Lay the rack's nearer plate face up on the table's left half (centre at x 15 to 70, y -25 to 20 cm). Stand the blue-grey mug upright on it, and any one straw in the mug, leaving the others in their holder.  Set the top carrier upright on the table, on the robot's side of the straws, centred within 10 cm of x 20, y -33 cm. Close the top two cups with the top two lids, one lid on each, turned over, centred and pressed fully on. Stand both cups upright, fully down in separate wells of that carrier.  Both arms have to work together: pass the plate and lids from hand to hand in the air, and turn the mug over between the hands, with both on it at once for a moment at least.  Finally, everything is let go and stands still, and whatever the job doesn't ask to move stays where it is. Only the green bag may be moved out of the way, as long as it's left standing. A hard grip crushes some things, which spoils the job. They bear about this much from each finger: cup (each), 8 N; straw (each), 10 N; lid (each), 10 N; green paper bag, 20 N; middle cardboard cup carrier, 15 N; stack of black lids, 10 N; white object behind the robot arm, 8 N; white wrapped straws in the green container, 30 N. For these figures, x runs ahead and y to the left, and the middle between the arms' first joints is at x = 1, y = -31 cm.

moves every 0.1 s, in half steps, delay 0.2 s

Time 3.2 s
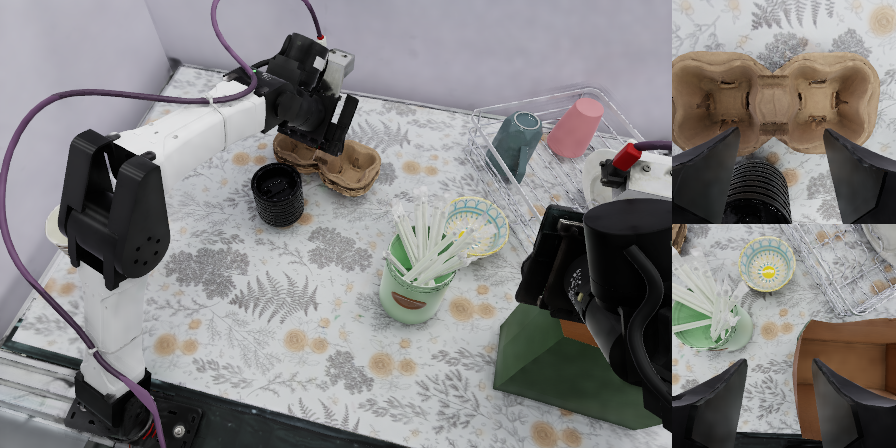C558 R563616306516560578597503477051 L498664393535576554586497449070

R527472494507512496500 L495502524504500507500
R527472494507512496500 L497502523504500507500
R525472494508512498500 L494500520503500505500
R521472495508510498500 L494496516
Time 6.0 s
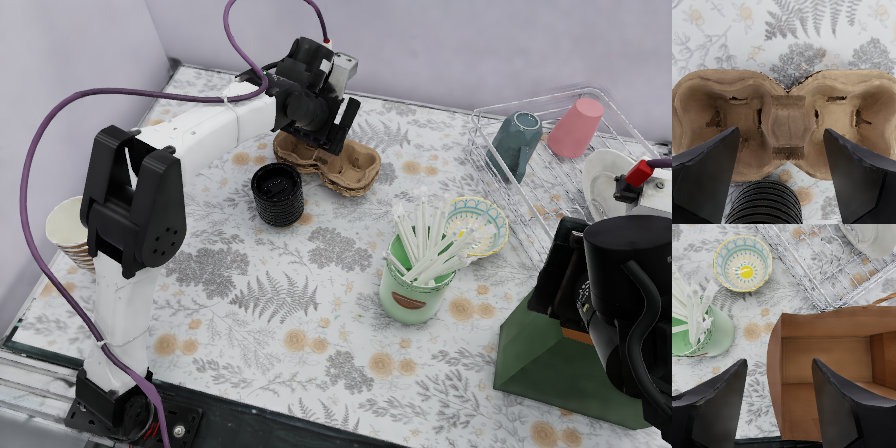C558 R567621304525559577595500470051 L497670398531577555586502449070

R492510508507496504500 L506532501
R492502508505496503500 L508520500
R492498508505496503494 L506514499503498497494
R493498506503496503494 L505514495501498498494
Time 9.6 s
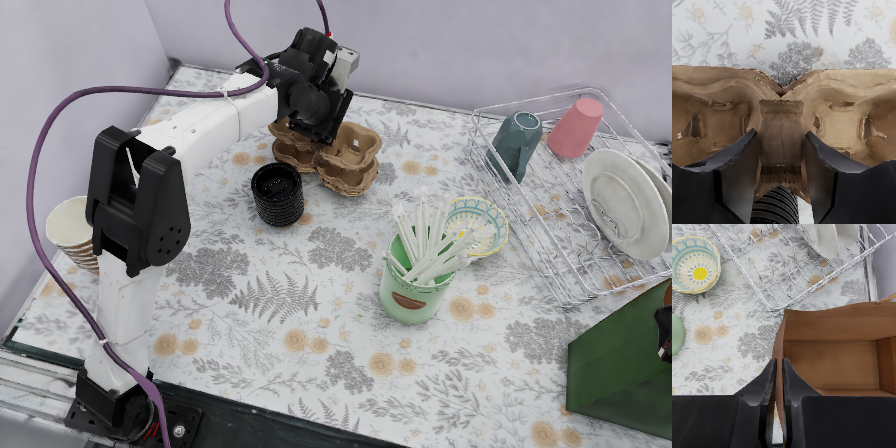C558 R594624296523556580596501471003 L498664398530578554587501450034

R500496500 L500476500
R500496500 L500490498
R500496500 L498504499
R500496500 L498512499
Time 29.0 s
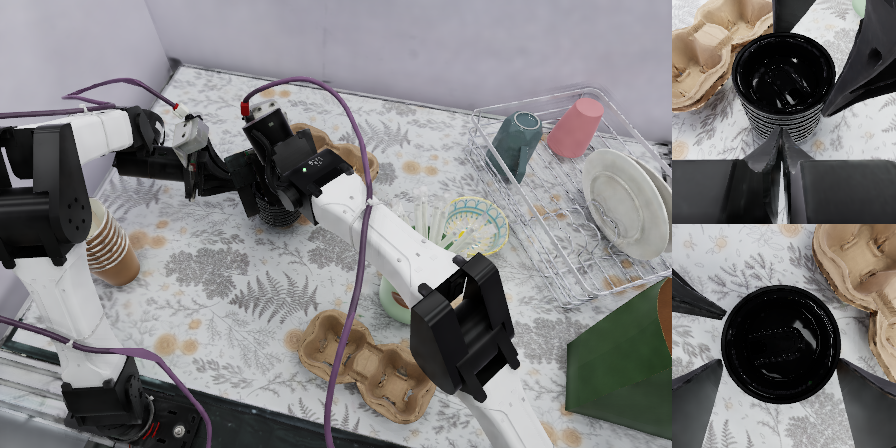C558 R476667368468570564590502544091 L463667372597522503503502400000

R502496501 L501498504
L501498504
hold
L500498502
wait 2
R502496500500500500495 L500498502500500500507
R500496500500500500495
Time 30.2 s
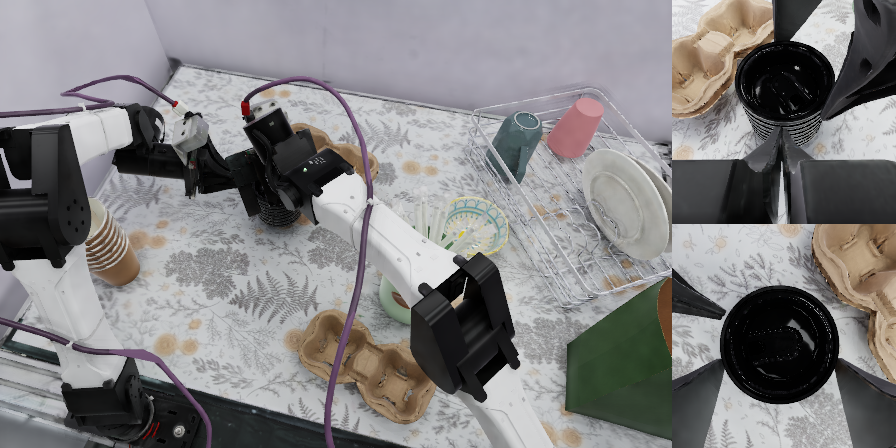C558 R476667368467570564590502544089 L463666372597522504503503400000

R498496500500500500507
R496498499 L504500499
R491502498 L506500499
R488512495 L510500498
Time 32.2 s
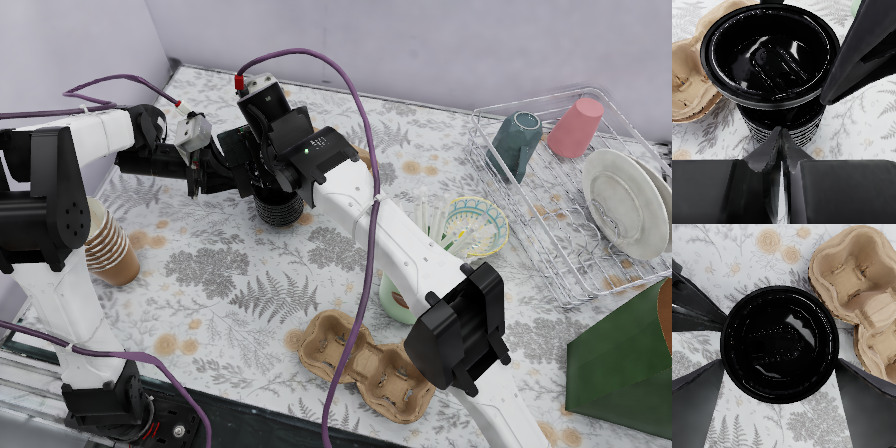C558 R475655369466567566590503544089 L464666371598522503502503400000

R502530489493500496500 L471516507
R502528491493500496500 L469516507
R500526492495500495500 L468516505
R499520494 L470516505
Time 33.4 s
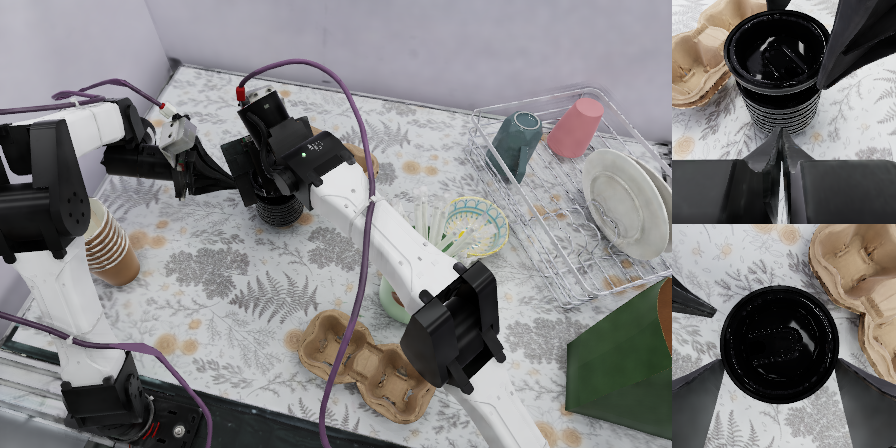C558 R476660368468571563590502544089 L459666371598521503502504400000

R500486502 L490510502
R500486502 L496506499
R500488502
R500486502
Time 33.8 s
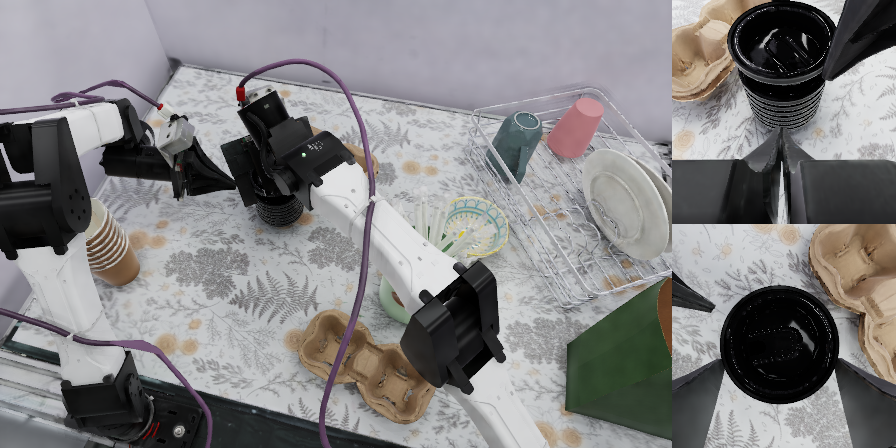C558 R476660368468571563590502544089 L458667372598521503503503400000

R500488502
R500488502
R499488502
R499488502
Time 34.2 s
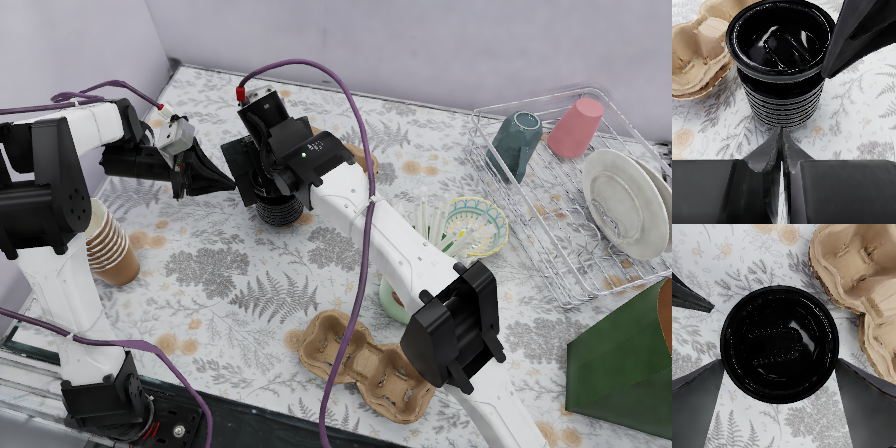C558 R476660368468571563590501543089 L457668372598522503502502400000

R498488500
R498488500
R498488500
R498488500
R498488500 L496480501498498499500
R498488500 L494460499
R506478492 L494442499483492496500
R515464486501500504500 L493430498472486494500
R527450475498504519500 L497422495461482491500
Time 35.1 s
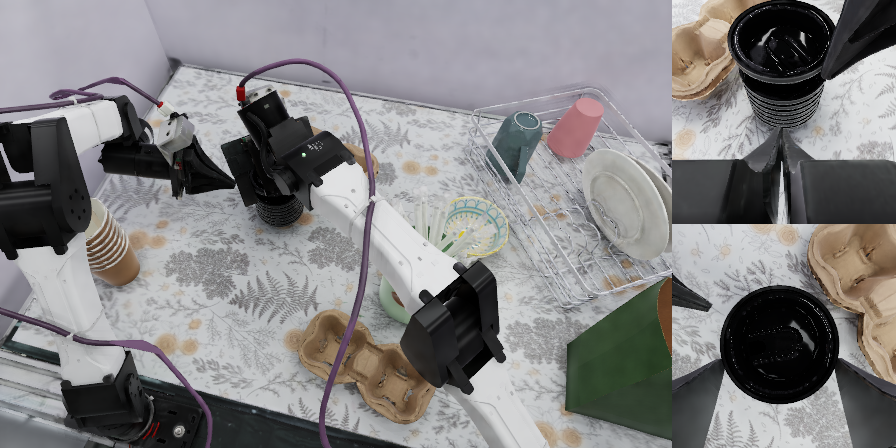C558 R476660368469570564590501543089 L457666372598522503502502400000

R532442472495508532500 L501412496456480488500
R527448475492510545500 L508410500455478484500
R521452493493512555500 L513412503454476480500
R515466505490514560500 L519414504456476478540
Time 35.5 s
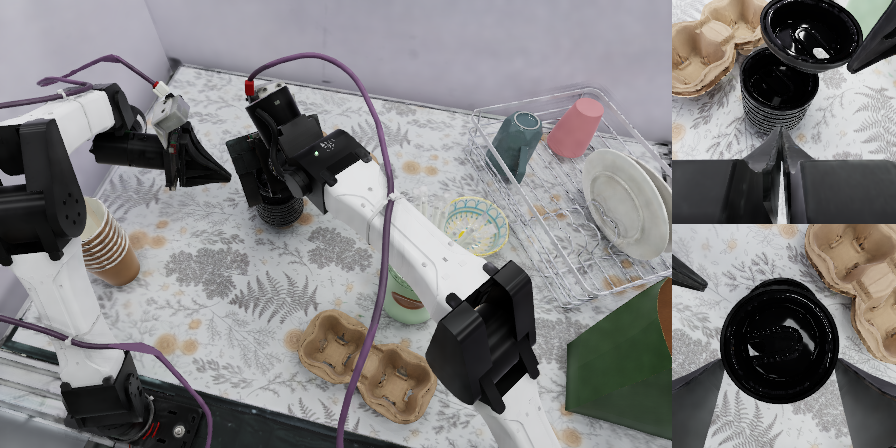C558 R481650362464568564591509541089 L457658371597522506510481402000

R512482505485512559500 L525420500453478476540
R505484503483512559500 L529422501455480474540
R502478501484510561500 L532424505454482472540
R504470501486510561500 L536424504456484471540
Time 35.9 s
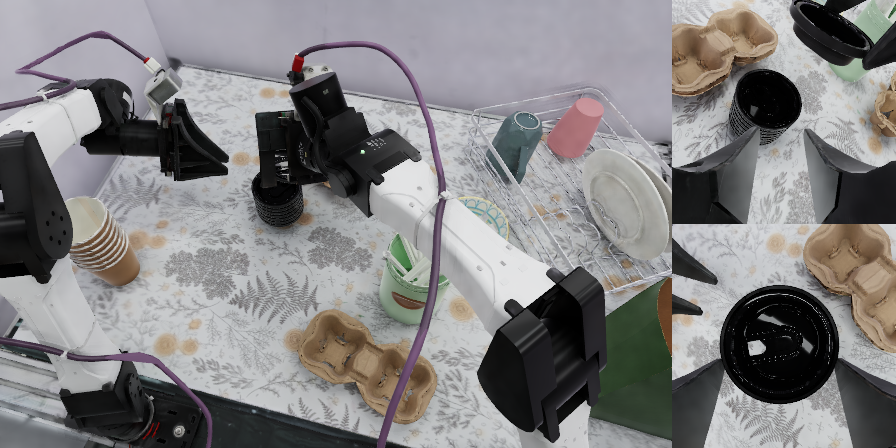C558 R485642363454559567589534532089 L458649372597519515521459411042

R505464503486510563500 L538420505456486471534
R505460505488510562500 L540414503458486471513
R505464503488510562500 L539408499458486471507
R506468501486508561500 L540406497458486471500
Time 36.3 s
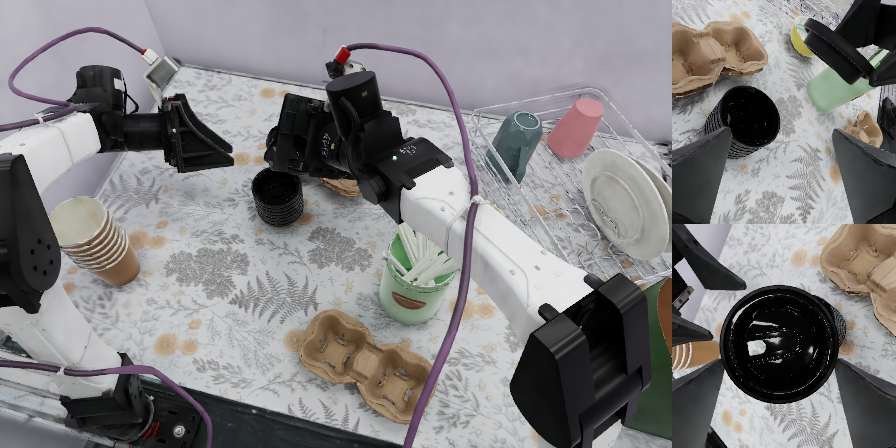C558 R488635363445547568578558523089 L462643372597513521525438426090

R506468501486508561500 L538408495459484473500
R508466500486508561500 L534412498459484475500
R510466500488510562500 L533418498461482476500
R512466497488510561500 L532426496461482476500
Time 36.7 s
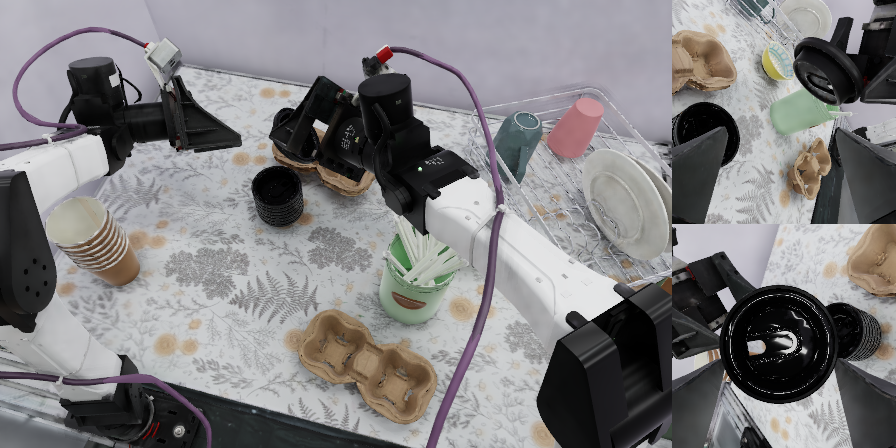C558 R489629363438534571560578514089 L467634372597507525520420444090

R511466495488508562500 L534432494461482476500
R514464497488508561500 L537436491461482476500
R516466496488510561500 L537438493461482476500
R518466498488510561500 L541444492461482476500
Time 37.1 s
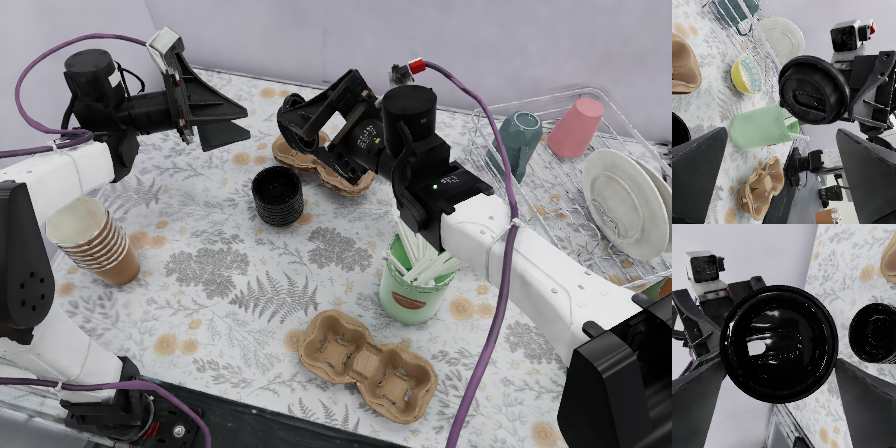C558 R491622362436520574537593507089 L471625372595503530514407465090

R518468500488510561500 L544448494461482476500
R517480504491508547500 L540460495468484479500
R516492508491508533500 L532470496477486483500
R515504511495506522500 L522476499487486487500
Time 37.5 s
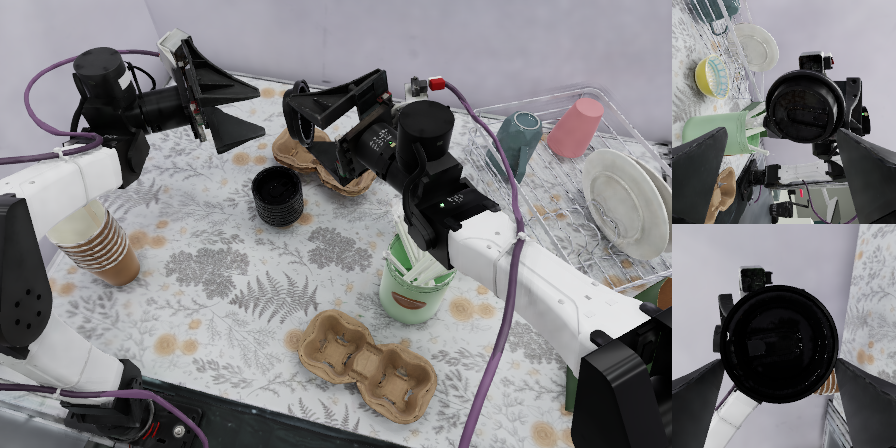C558 R492616361436506577511599501089 L478620371594502535507401487090

R514512509495506515500 L518478498491488488500
R512520507495504512500 L519476495495490489500
R512524507494504510500 L521474493496490491500
R510526508493502506500 L515476492502492491500
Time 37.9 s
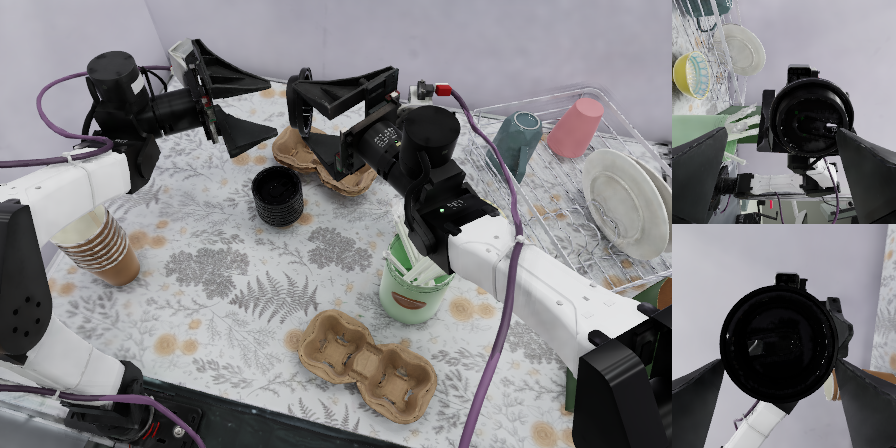C558 R493612361438500578501600501089 L481619371592502539503400499090

R510528508494502501500 L508478492505492495500
R510532506494502499500 L502482493507494496500
R510534506494502499500 L502484493509496496500
R510534506494502499500 L502484493510496498500
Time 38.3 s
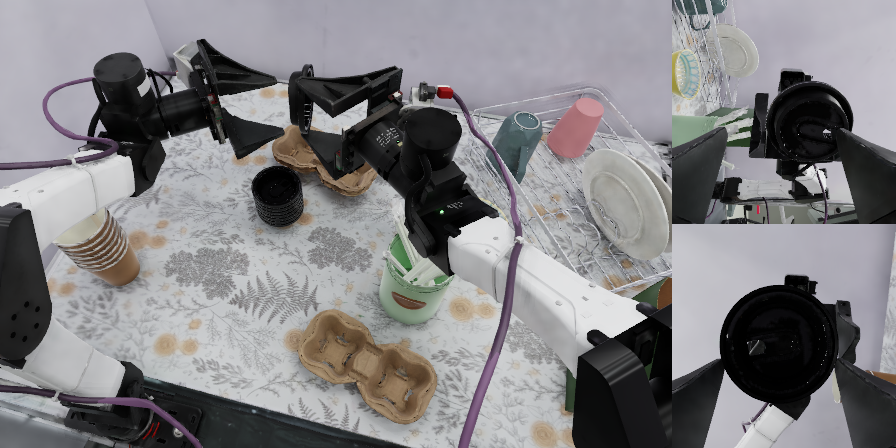C558 R493611361438498579498600501089 L482618371591502540501400503090

R508534506493500498500 L504484491510496498500
R508532506 L504484493512496497500
R506522507 L502484493510498498500
R501520504 L501490498508500498500
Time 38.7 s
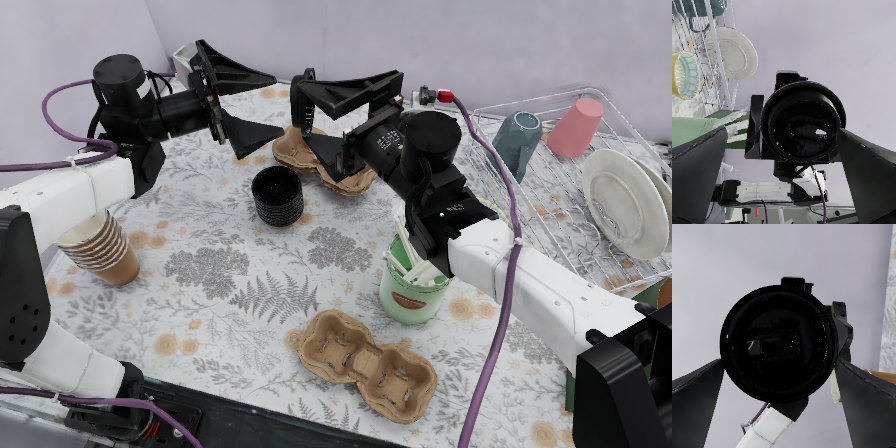C558 R494613362439499579497600499089 L483618370591501542500400502090

R496516501
R494514499
R494512499 L499504502
R494512501 L499506502
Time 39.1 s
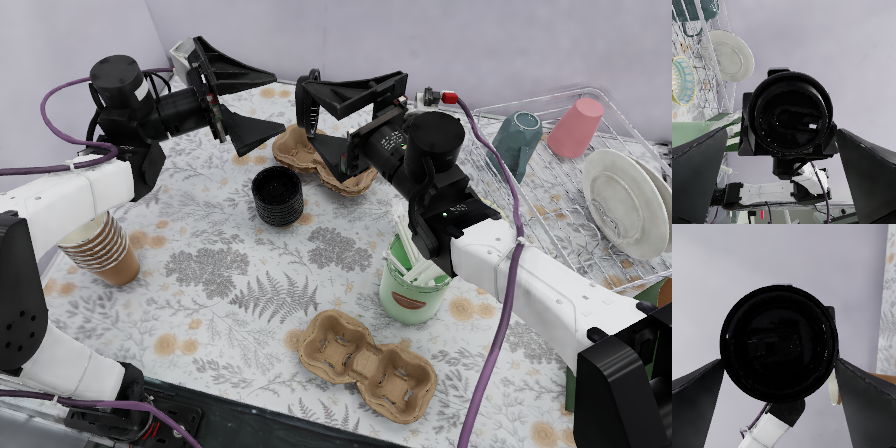C558 R495614362439500580498600499089 L483616370591498542499400497090

R496512501 L500506502
R496512501 L500506502
R496512501 L499506502
R497512503 L499506502
R497510503 L500506502
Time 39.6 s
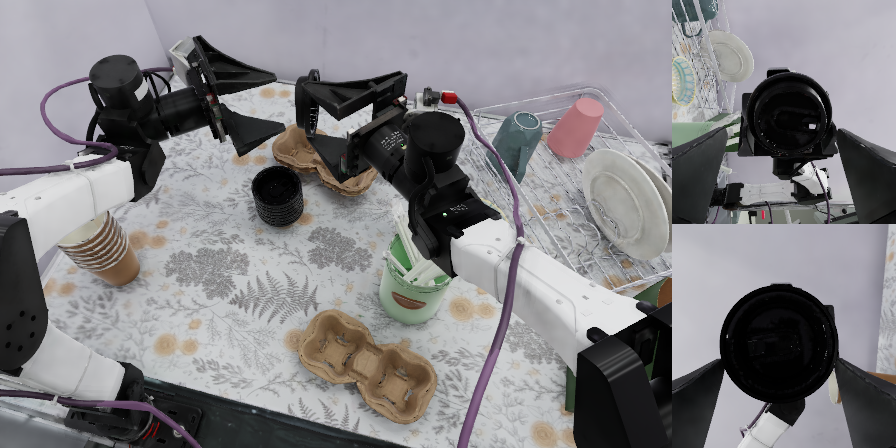C558 R495614362439500579498600499089 L483616370591498542499400497090

R498508500 L500506502
L499504502
L499504502
L500504502
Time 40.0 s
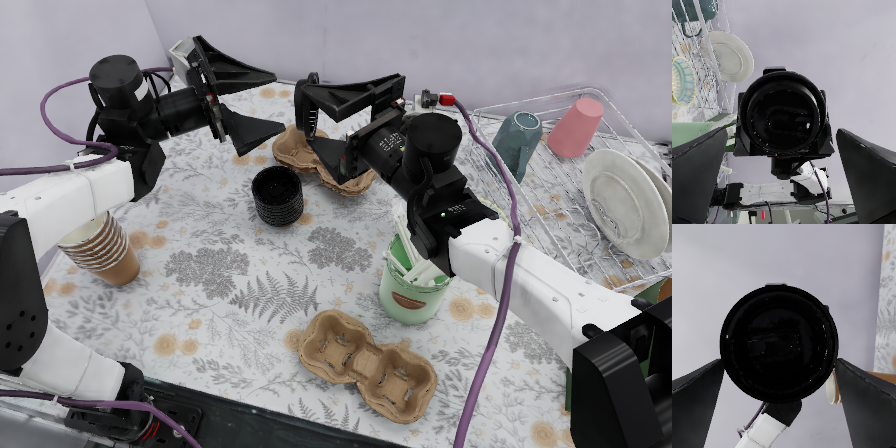C558 R495615362439501579498600498089 L483616370591498542499400497090

L504504501
L508504500
L518502498
L526500496498502500500
L526502496
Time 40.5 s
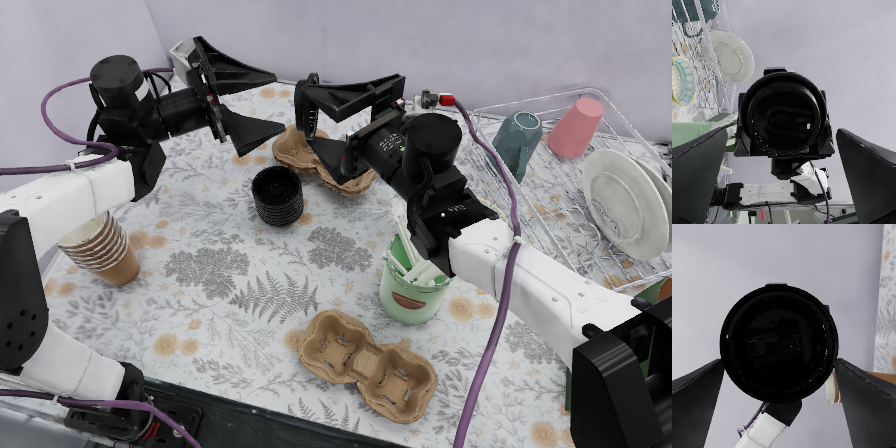C558 R495615362439501579498600497089 L483616370591498542499400498090

L522500499
L519500504
L519498504
L523498503
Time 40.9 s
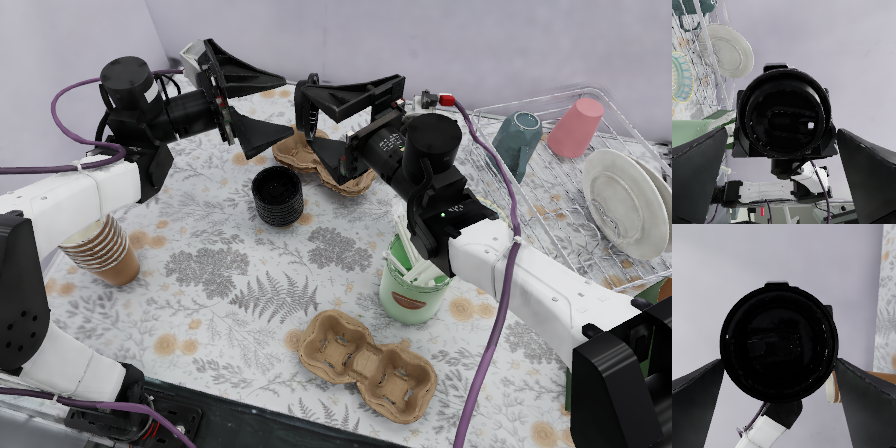C558 R495616362439501579498600497089 L486616369592499540499400498090

L523496503
L521494503
L515494505500498500495
L510492506502498500495
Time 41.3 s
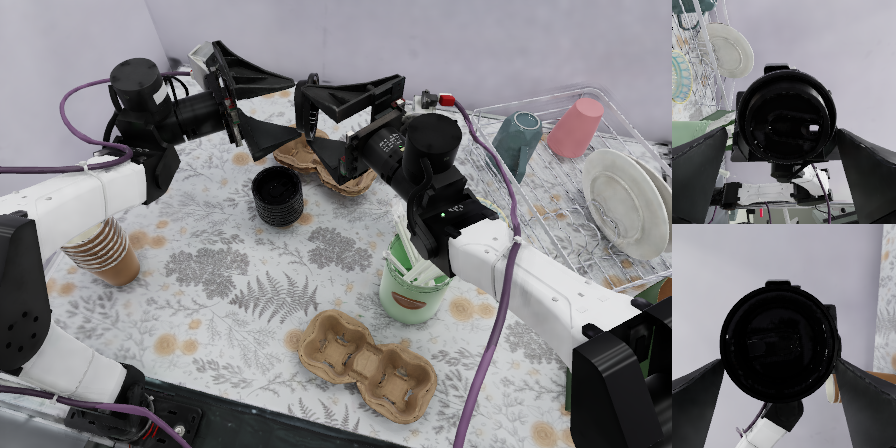C558 R495616362439501579498600497089 L489617368592499540499400499090

L506492507502498500495
L505490505502498500495
L505488505502498500495
L505488505502498500495
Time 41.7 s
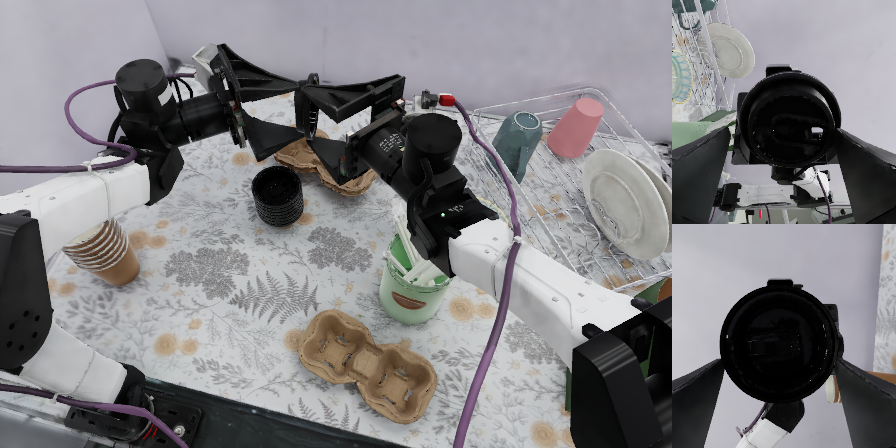C558 R495616362439501579498600497089 L490617368592500540499400500084

R500496500 L505488503
R500494500 L505490503
R500494500 L502492501
R500494500 L500494500
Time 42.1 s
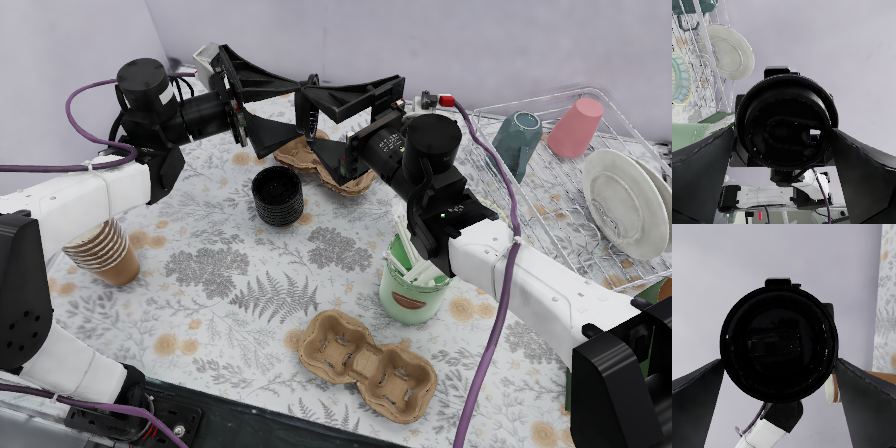C558 R495616362439501579499600497089 L491617369591499541499400500080

R500494500
R500494500
R500496500
R500496500
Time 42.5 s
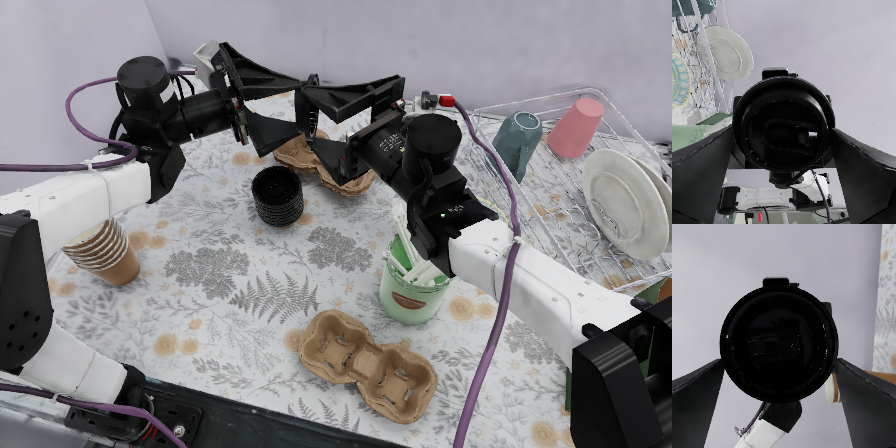C558 R495616362439501579499600497089 L491616369591499541499400500080

R500494500
R500494500
R500494500
R500496500
R500496500
R500496500
R500496500
R500496500
R500496500
R500496500
R500496500 L500498500502500500495
R500496500 L500498500502500500495
R500496500 L500498500502500500495
L500498500502500500495
R500496500 L500498500502500500495
R500496500 L500498500502500500495
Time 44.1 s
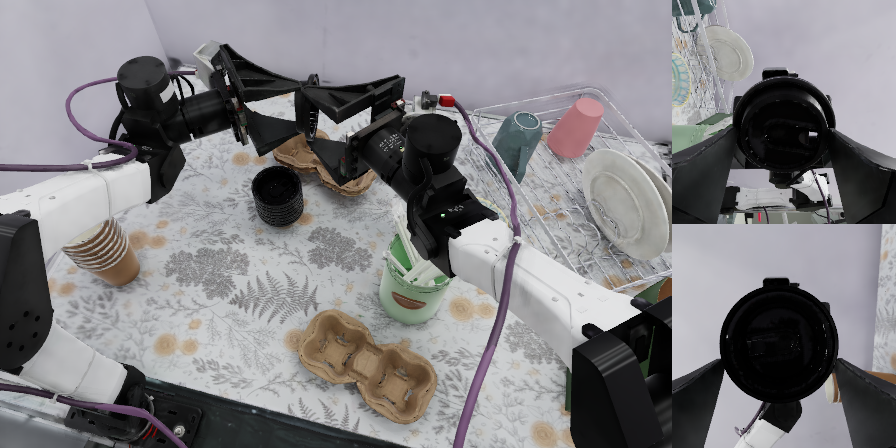C558 R495616362439501579499600497089 L491616369591499541499400500073

R500494500 L500498500502500500495
R500494500 L500498500502500500495
R500494500 L500498500502500500495
R500494500 L500498500502500500508
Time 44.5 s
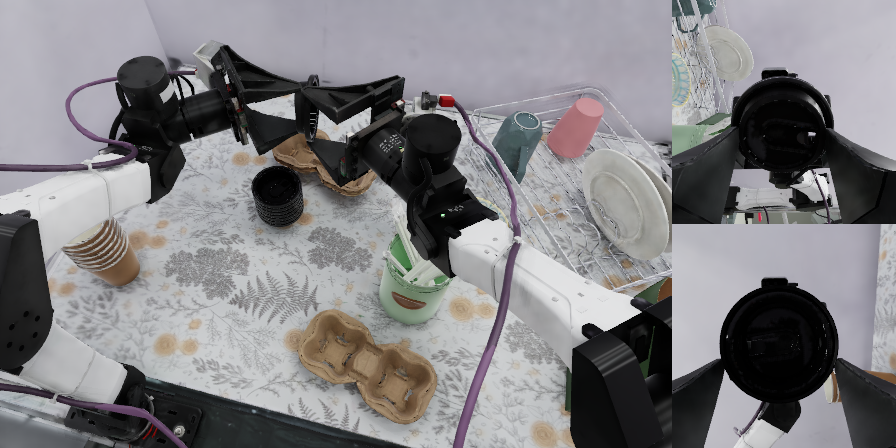C558 R495616362439502579499600497089 L491616369591499541499400500070

R500494500
R500494500
R500494500
R500494500
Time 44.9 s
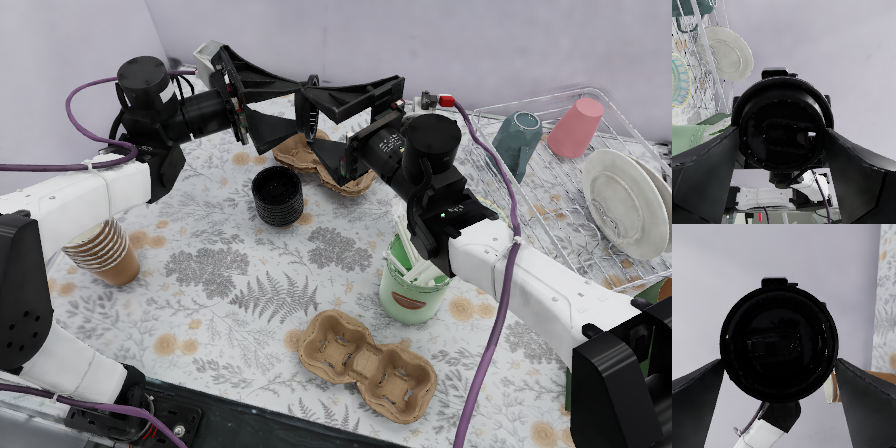C558 R495616362439502579499600497089 L491616369591499541499400499070

R500496500
hold
hold
R500498500500500502514
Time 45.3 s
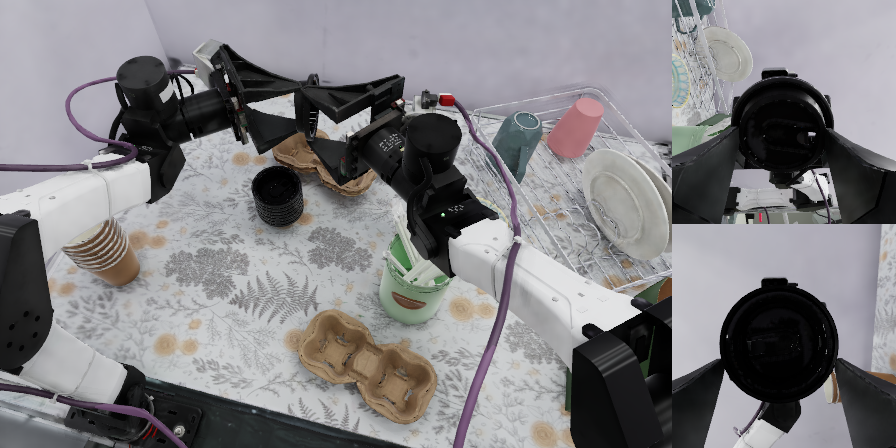C558 R495616362439501579499600497089 L491616369591499541499400499070

hold
hold
hold
L500504500
L500504500
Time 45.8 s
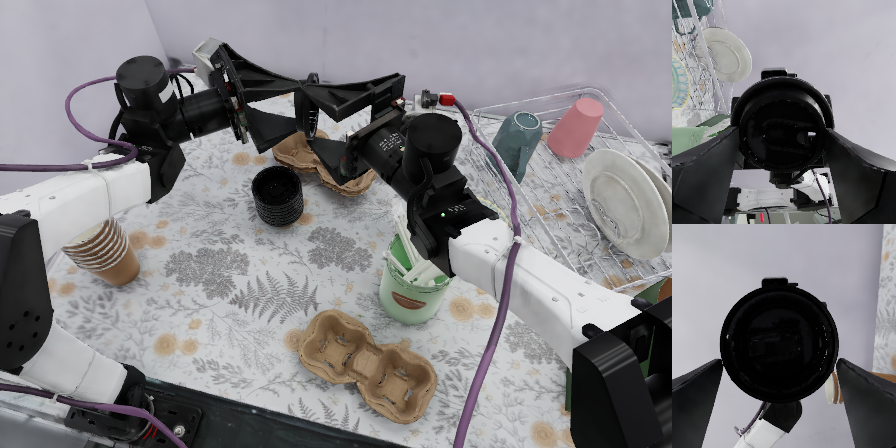C558 R495615362439501579498600498091 L491616369591498541499400498070

L500504500
L500504500
L500504500
L500504500
R508502490 L500504500
R517502477 L500504500
R525480465 L484504502
R531456456501500496500 L468506504499500502500
R525450465504496481500 L441510502499500515500
R519450475509492467500 L416514502500498527500
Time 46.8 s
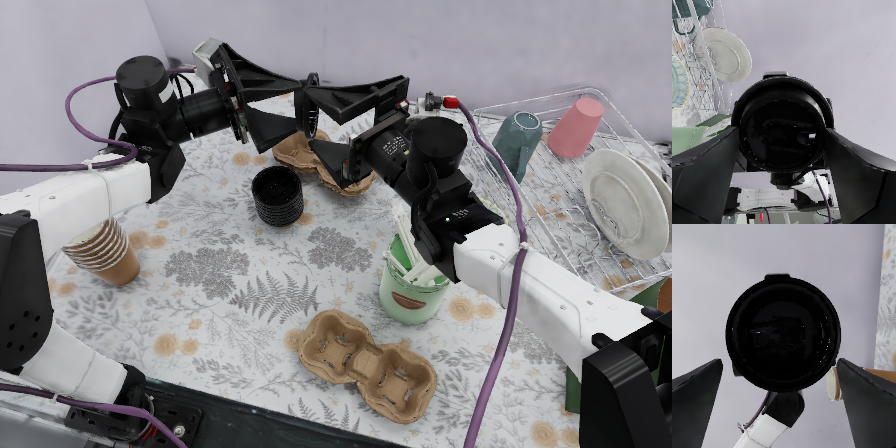C558 R496614359438502579499600497092 L491615369591498540499400498070

R506492492507490453500 L405518490502500541500
R493546504503488444500 L407512473505502548500
R484602510497488435500 L413524455504506552500
R479630515494488432500 L415544444499506556500
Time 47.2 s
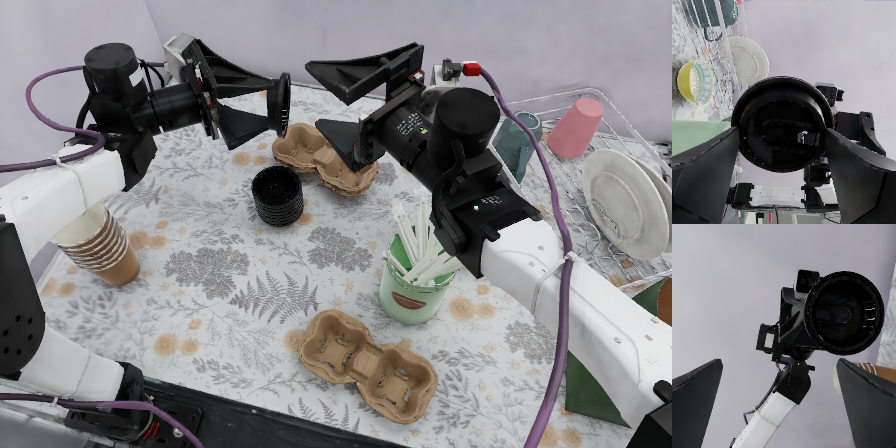C558 R498599355436499577509599508092 L477616372589510545513401497070

R481620517491490447500 L441550450493508541500
R479626517491488447500 L439552445491506539500
R477628514493488446500 L435548442493506541500
R476608512495488454500 L441530452498504533500
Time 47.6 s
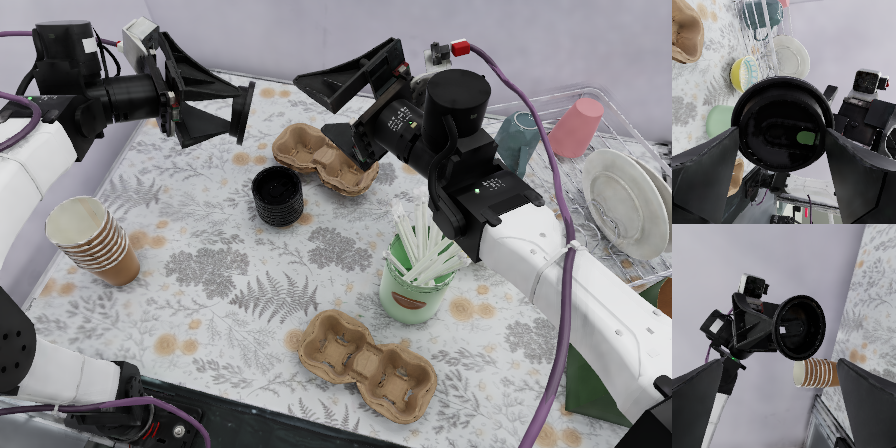C558 R497608357435513575531594511092 L467619367585529544535406495070

R472610511497488451500 L433522450501502539500
R472614513496488450500 L429526443500502541500
R479604513496490456500 L438522449498502535500
R477612514495490452500 L430520447499500539500
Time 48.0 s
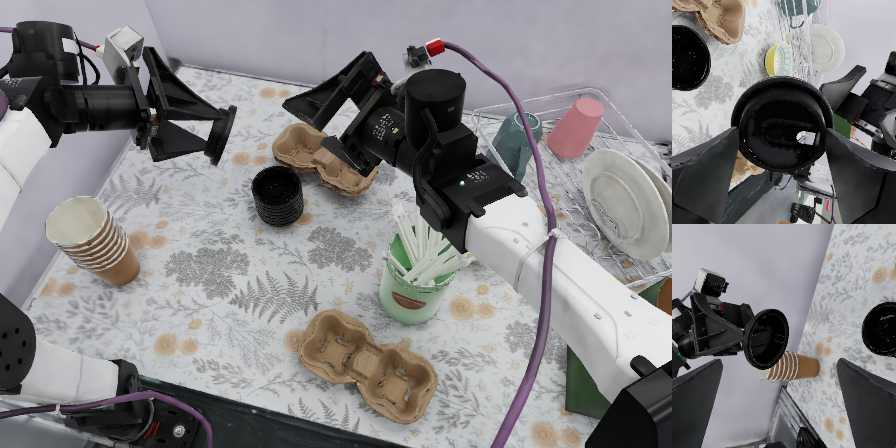C558 R493615358434522572546587516092 L457623362578544544551414494070

R480618513496490448500 L428522441500502541500
R483606514497492453500 L437518449498502535500
R482612512496492450500 L430516447499502537500
R483618514496492448500 L425514444500502541500
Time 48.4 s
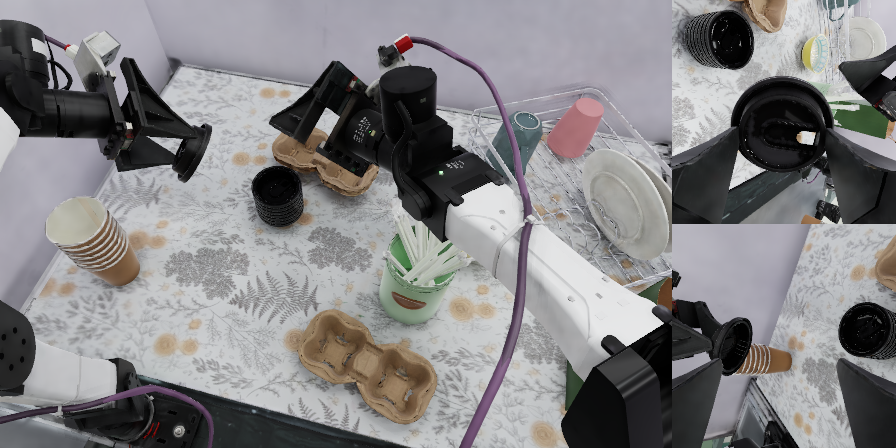C558 R489622359435531569559578521092 L447625357569557546566425494070

R487606513497494453500 L437512449498502535500
R484612512496492450500 L430510447499500537500
R488618511497492445500 L427510443499502539500
R491604513497494451500 L435510452498500533500
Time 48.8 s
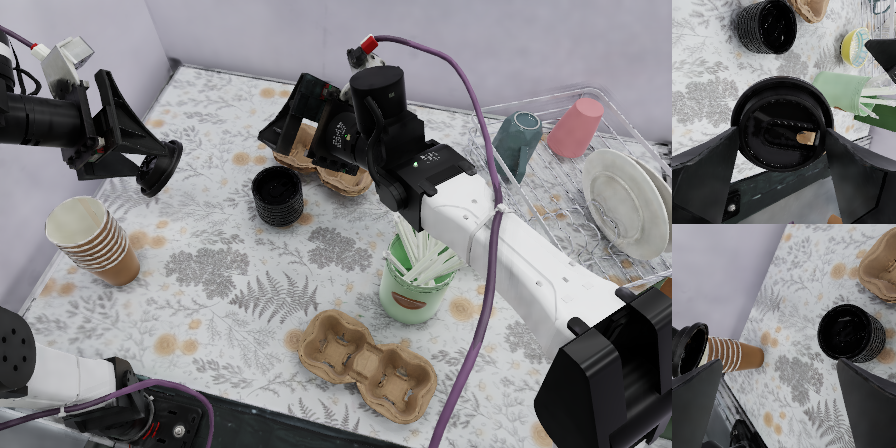C558 R486630361438539567570566526092 L437626351558567547578438493070

R490612511496494450500 L430510449499500537500
R492618508497492443500 L426510448500502541500
R494604510497494451500 L438508455498502535500
R494612508496492448500 L432510455499500539500
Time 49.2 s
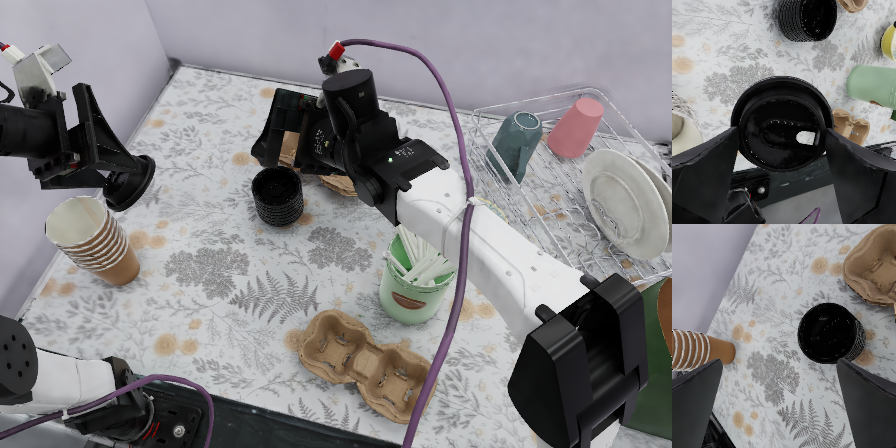C558 R482636363443547567579552531092 L427627346544576548588453493070

R497616505495492444500 L432512455499502539500
R501602506496494450500 L441512461498500533500
R502606501496494450500 L444518462495500532500
R509606496494494450500 L451526466495500530500
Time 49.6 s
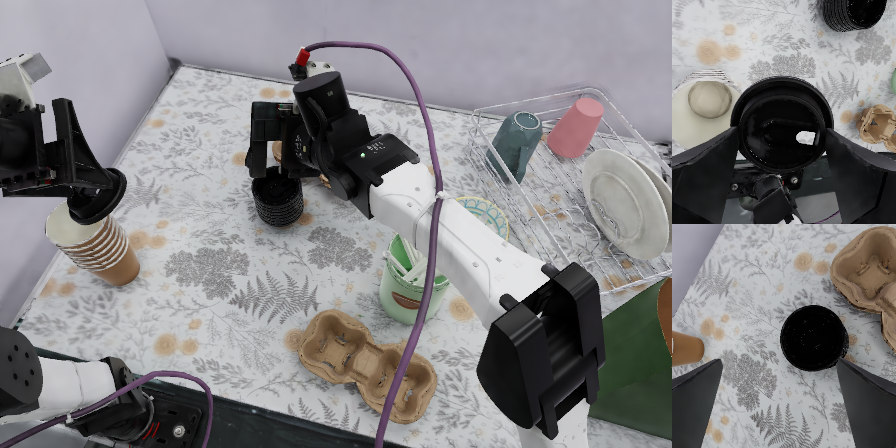C558 R478642366448553567585537537092 L416627341529581551595471493070

R510600500495494452500 L453530468494500528500
R512592499494496458500 L461530472493498522500
R513592495493496461500 L467528483497498521500
R515588494493496463500 L473530490498498519500
